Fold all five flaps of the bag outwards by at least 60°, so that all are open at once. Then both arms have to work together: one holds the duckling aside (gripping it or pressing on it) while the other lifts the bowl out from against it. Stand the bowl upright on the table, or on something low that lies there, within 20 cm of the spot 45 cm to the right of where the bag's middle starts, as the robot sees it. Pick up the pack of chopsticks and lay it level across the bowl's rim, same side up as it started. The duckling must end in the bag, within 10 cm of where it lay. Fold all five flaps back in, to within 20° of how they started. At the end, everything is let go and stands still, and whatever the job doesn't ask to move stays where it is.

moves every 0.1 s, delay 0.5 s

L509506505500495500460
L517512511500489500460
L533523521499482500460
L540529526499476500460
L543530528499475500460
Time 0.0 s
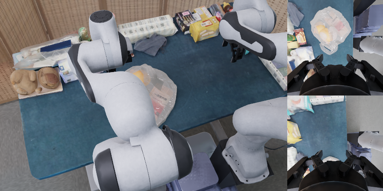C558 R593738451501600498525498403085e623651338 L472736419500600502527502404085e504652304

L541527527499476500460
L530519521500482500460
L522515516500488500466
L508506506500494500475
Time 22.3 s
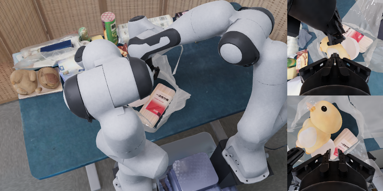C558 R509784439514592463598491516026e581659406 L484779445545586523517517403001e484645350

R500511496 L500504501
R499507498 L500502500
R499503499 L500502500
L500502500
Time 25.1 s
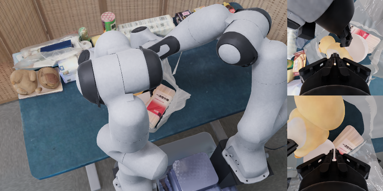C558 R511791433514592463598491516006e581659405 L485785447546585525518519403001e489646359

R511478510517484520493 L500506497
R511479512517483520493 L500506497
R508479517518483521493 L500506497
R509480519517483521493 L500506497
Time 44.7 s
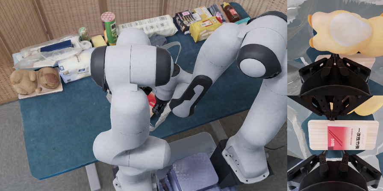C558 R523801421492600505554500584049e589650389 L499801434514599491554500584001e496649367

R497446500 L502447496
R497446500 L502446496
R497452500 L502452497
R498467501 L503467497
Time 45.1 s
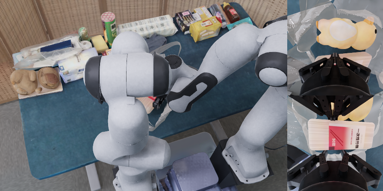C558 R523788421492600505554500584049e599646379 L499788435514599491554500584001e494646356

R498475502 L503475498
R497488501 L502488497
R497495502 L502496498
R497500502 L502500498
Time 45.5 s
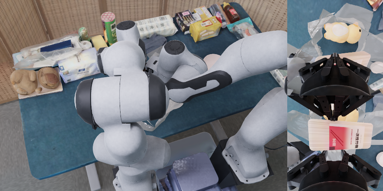C558 R523767421492599505553500585049e613644366 L499767435514599491554500584001e491644339

R497499503 L502499499
R497499503 L502499499
R497499503 L502499499
R497499502 L502499499
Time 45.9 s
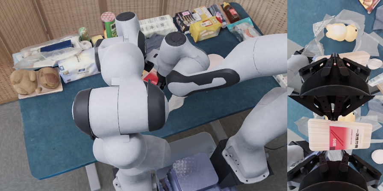C558 R523759420492600505553500585049e619644361 L499759435514599491554500584001e491644333

R498499501 L502499499
R498499501 L502499499
R498499501 L502499499
R498499501 L502499499
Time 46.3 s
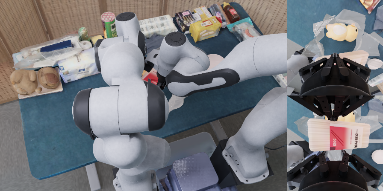C558 R523759421492600505553500585049e619644361 L499759434514599491554500584001e491644333

R498499501 L502499499
R498499501 L502500499
R498499501 L502500499
R498499501 L502500499
R498499501 L502500499
R498499501 L502500499
R497499502 L504500498
R495499503 L505500497
R495491505504503498500 L508492499503502497499
R496482506507506497500 L511484502505505494499
R500475509511508495500 L516477506507508491499
R504474511511508495500 L520476509507510490499
R514479519510507496500 L529482516506508492499
R521484524507505497500 L535487519504506494499
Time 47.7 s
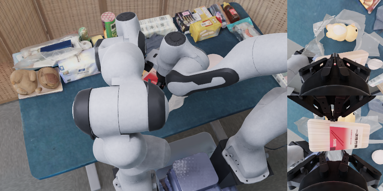C558 R523759421492600505554500584049e618644361 L499759435514599491554500584001e491644332

R531488530507505498500 L545491525503506494499
R534488532508505497500 L548492527503506493499
R540489533507503499500 L552493526502504495499
R543492531504501500500 L555496523501503497499
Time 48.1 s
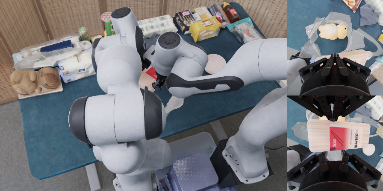C558 R525751424501598518562485577049e620645356 L503750440523597501562485577001e490644329

R547496530 L558500522
R547499530 L557503521
R546500529 L557504520
R547499528 L558503519
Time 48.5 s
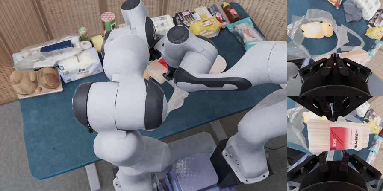C558 R540746434508596526567475570049e625647350 L519745452529595506567475570001e491644337

R548499528 L558503519
R547499528 L557504519
R542505528 L552510519
R537510527e499495510 L547515518
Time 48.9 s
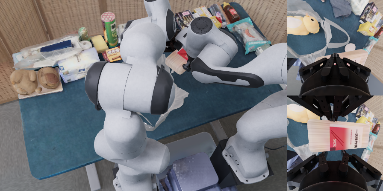C558 R561746445509596527568474569049e630650343 L540745463530595507567473569001e497645350

R528522527e494489523 L538527517
R523530526 L533534517
R515537524 L525541514
R511538522 L521542513
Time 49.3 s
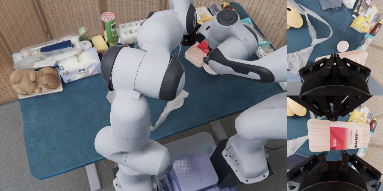C558 R582747456509596527568475569049e632652340 L562747474531595507567473569001e504648364

R505534517 L515539507
R502530514 L512535504
R499527510 L509531500
R497527508 L507531498
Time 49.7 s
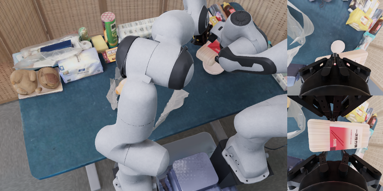C558 R596759464509596527568475569049e628648349 L575758483531595506567473569001e512655377

R496527506 L506532497
R496527506 L505532496
R495520506 L505525497
R495514507 L504519497
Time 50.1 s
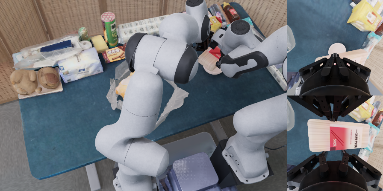C558 R600775469508596527567475570049e620644367 L579774487531595506567474569001e517663387

R495507507 L504511497
R495505506 L504509496
R495505505 L504509495
R495504506 L505509496
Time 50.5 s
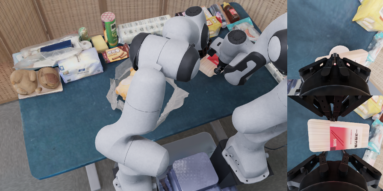C558 R601788469508596527567475570049e615644382 L580787487531595506567474569001e519668391

R496501504 L503506497
R498498503 L501502499
R500497499 L499502501
R503497497 L497501503
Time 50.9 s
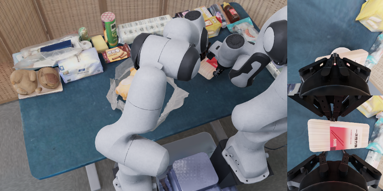C558 R601792469508596527567474569049e615646390 L580792488531595506567474569001e520670394

R506498494 L494501506
R508499491 L491501508
R507488491 L491488508
R505474494 L493476506
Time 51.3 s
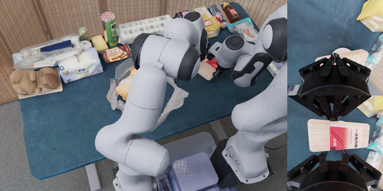C558 R601794470508596528567474569050e615646392 L580793488531595506567474569001e520671394

R505454492497500502500 L494454506497500503499
R505444489493500504500 L491443507494500507499
R505437488487500510500e556512421 L491438510490500511499
R505434488484499513500e557518437 L492442510487500513499
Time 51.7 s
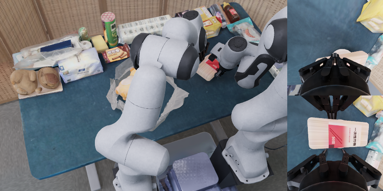C558 R603793468507595529567474569050e616646388 L578793489531595505567474569001e519671395

R506454492487499510500 L493459510489500511499
R504471496492500506500 L494472511493500507499
R498492495495500503500 L495491506497500504499
R499498495 L495498504
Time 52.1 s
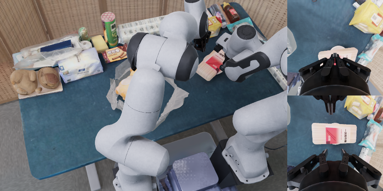C558 R605774467504597525569479570050e623645366 L577773491527596499569482570001e518667391

R500502497 L497502503
R499503497 L496502503
R499502497 L496502503
R500502497 L497501502
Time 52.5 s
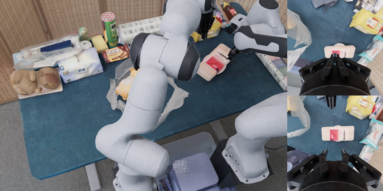C558 R607755465491599510570499571050e637649351 L575756493515598485570500571001e519670394

R500501498
hold
hold
R500500499500500500535 L496498488502499501499
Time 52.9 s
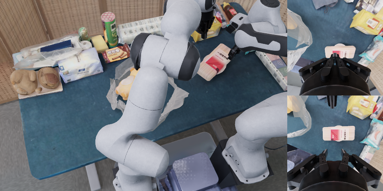C558 R607755465490599509570500572050e638650351 L575756493514598485570501571001e520671394

R500500499500500500535 L492495475504499503499
R500500499500500500531 L487491452506499505499
R500500500500500500522 L483488441507499507499
R500500500501500500513 L481492434508498508499
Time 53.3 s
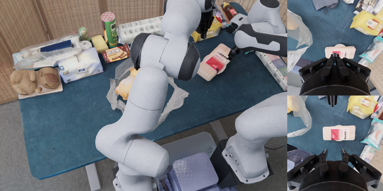C558 R607756464490599509570500572050e638650351 L574756494514598485570501572001e519670393

L481495434508498508499
L484503434506499506499
L486508434504499504499
L487513435502499503499
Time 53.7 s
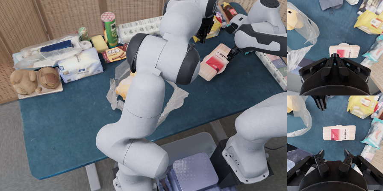C558 R607756464490599509570501572076e638650351 L571753481508599491569501572001e516660382

L488514434502500503499
L489515435503500503499
L490515435503499503499
L490516443502499503499
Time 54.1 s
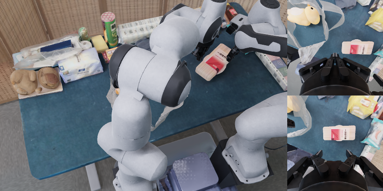C558 R606756464490599509570500572085e638650350 L565752453498600500568501573001e506647358

L492515451502500502499
L494523473
L495532487
L496534500
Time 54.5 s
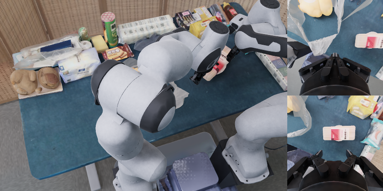C558 R607755464490599509570500572085e638650350 L560758425493600503568503573001e497644341

L497531502
L489509507
L480493511
L468480518500500499499
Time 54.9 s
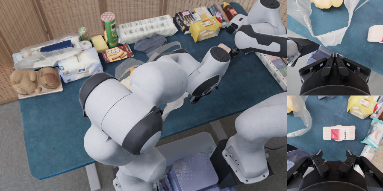C558 R607755464490599510570500572085e638650350 L558766408491599505568503573001e491644332

L462478519499500498499
L459484520498500498499
L459488520498500498499
L459497521498500498499
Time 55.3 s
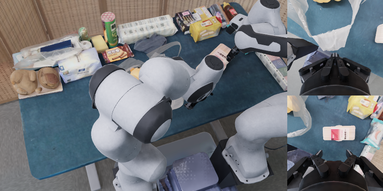C558 R607756464490599510570500572085e638650350 L555775410491600504568503573001e495644337

L458501522499500498499
L459510522499500498499
L462516522499500498499
L470519517498500498499
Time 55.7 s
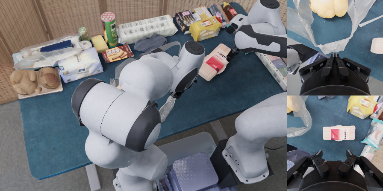C558 R607756464490599510570500572085e638650350 L539767418494600503568502574001e488644330

L478516514
L488513509
L489513507500500498499
L493493504
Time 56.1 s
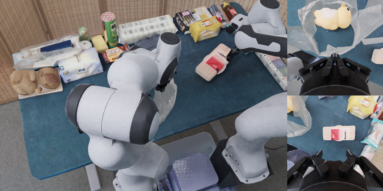C558 R607756464490599510570500572085e638650350 L522769427497600501568501574001e486644332

L497472501
L492462494498509500499
L481468488497517499499e488504466
L467477482495525497499
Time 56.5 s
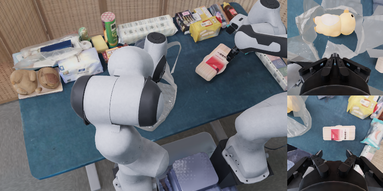C558 R607756464490599510570500572085e638650350 L513776432499600500568501574001e488644338

L462477478494531496499
L461476475494533497499
Re505501502 L462477477495534497499
Re505501502 L465484472495533494499
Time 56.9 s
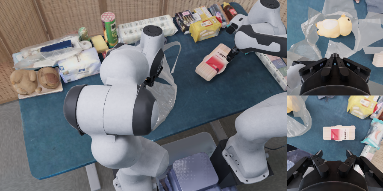C558 R607756464490599510570500572085e638650350 L510766431500600499575501567001e484645331

L466489467495532491499
L469498460496531487499
L471503455497530485499e485522462
L479512461497524487499e492517472
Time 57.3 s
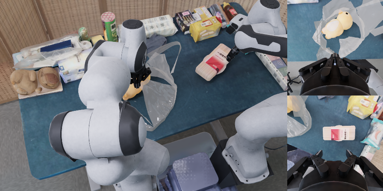C558 R607756464490599510570500572085e638650350 L494756422502600491597500525001e477648318

L485516470498517491499
L498527482499509497499
L504536487
L507537491
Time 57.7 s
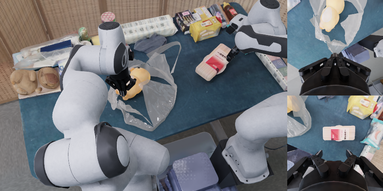C558 R607756464490599510570500572085e639650351 L481753408511598481596485477001e470655306

L505532493
L507512507
L513499519501500501499
L518490531503500502499
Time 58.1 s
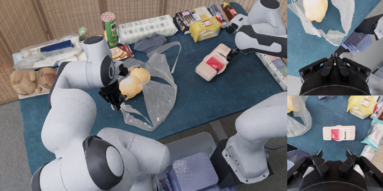C558 R606756464490599510570500572085e639650350 L477761396517596476587474458001e467659299

L520491534504499504499
L517498535505499504499
L515505536504500503499
L510512534504499502499
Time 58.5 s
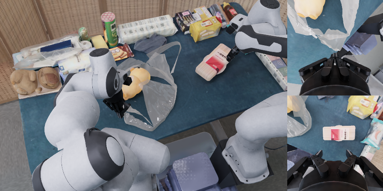C558 R607756464490599509570500572085e639650351 L480771396517596477587475458001e468657303

L507515531503499503499
L503513521503500502499
L502511515
L499491509
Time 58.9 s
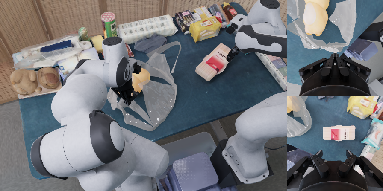C558 R607756464490599509570500572085e639650351 L487769411512598484588482456001e468652315

L497474506
L489470509501508502499
L480481510501516504499
L468494517502525506499
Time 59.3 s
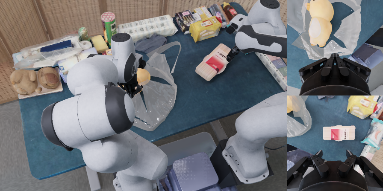C558 R607756464490599509570500572085e639650350 L490774422508599488589488455001e472647329

L462496524502532507499
L458497526503533507499e510496517
L461498525502532507499e510496516
L470499518502524505499
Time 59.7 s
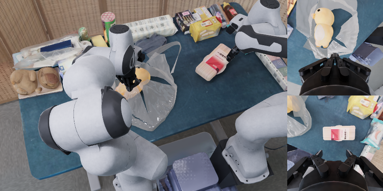C558 R607756464490599509570500572085e639650350 L487766426505599489585490448001e471648328

L478498513501517503499
L491499505501509501499
L497500502
hold
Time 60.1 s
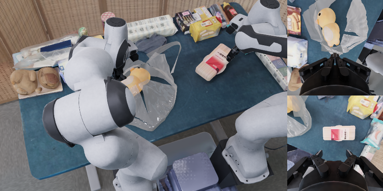C558 R607756464490599509570500572085e639650350 L471764435491599494552499415001e473647333

hold
hold
hold
L497503503498504503499
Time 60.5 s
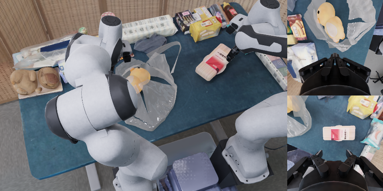C558 R607756464490599509570500572085e639650350 L463764440486599498533502406001e474646335

L494506506497509507499
L491511510495514511499
L490513512494517512499
L488521508496511508499
L487526505498504503499
L488527500
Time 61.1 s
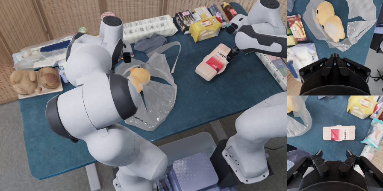C558 R607756464490599509570500572085e639650350 L463765440483599497528502404001e475646337

L492524500
L508512503
L519503504500500498499
L526494505501500496499
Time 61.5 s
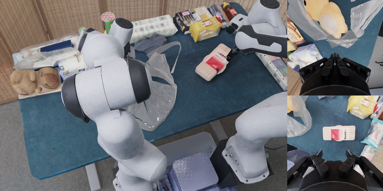C558 R607756464490599509570500572085e639650350 L458772444469595495510498401001e483645349

L523493503501500494499
L522497502501499492499
L524501502500500492499
L522509502500500492499
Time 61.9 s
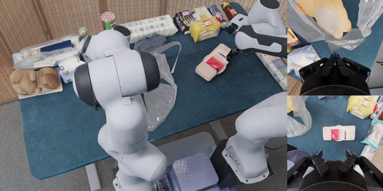C558 R607756464490599509570500572085e639650350 L458779444469595495509497400001e488646356

L519515502501500492499
L511498501501500495499
L506476502
L502465513503508499499
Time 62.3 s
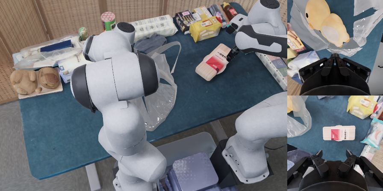C558 R607756464490599509570500572085e639650350 L468778446478597496510499400001e487646355

L498473521505516498499
L497489536506523499499
L497493548507528499499
L495500558504524501499
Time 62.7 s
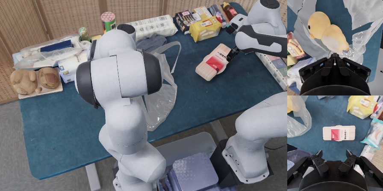C558 R607756464490599509570500572085e639650350 L475779447486599498509499400001e488646356

L495508558500519502499
L496522544499511502499
L497531527500505500499e524520542
L494532508e504514526
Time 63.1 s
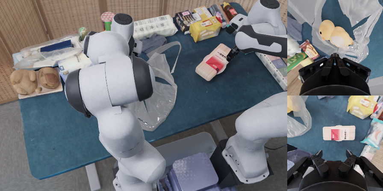C558 R607756464490599509570500572085e639650350 L474768459488599510481507402001e486646353

L494527506
L506513497
L514503489
L515487482499500499499
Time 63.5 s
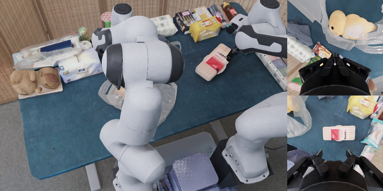C558 R607756464490599509570500572085e639650350 L473774479488598513459507409001e504652373

L511483481
L512487482
L515493480499500499499
L515498478
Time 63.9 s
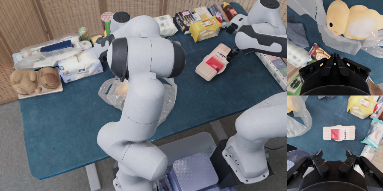C558 R607756464490599509570500572085e639650350 L473784479489598514458508410001e506655379

L513499478
L511505481499499499499
L511510482
L506494490
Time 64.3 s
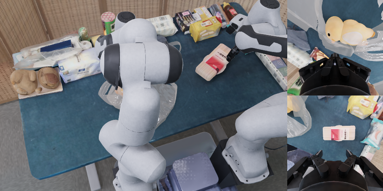C558 R607756464490599509570500572085e639650350 L478778472490599513457507410001e502650370

L506474495
L512463500499492498499
L518467501497484497499
L534476507495476496499
